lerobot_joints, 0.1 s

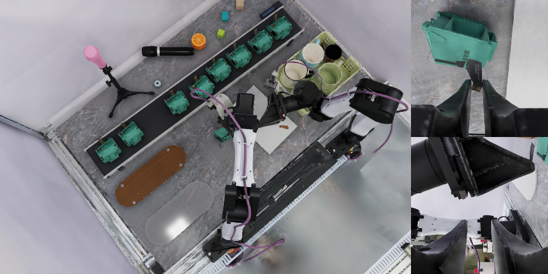R joints 26 95 20 73 -41 87, 250 -31 166, 40 92 -2, 0 -2 -100, 26. L joints -44 109 90 -58 -15 -47, 294 48 110, 33 4 -94, 9 -100 -1, 10. Camera 138 300 1402, 15 -12 -98, -62 -78 0
{"right_j1.pos": 25.6, "right_j2.pos": 95.4, "right_j3.pos": 20.3, "right_j4.pos": 72.5, "right_j5.pos": -41.0, "right_j6.pos": 86.9, "right_grip.pos": 30, "left_j1.pos": -43.7, "left_j2.pos": 109.4, "left_j3.pos": 89.7, "left_j4.pos": -57.7, "left_j5.pos": -14.9, "left_j6.pos": -47.2, "left_grip.pos": 12}

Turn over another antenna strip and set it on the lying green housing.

{"right_j1.pos": 25.6, "right_j2.pos": 95.4, "right_j3.pos": 20.3, "right_j4.pos": 72.5, "right_j5.pos": -41.0, "right_j6.pos": 86.9, "right_grip.pos": 30, "left_j1.pos": -43.7, "left_j2.pos": 109.3, "left_j3.pos": 89.9, "left_j4.pos": -58.3, "left_j5.pos": -14.9, "left_j6.pos": -47.2, "left_grip.pos": 6}
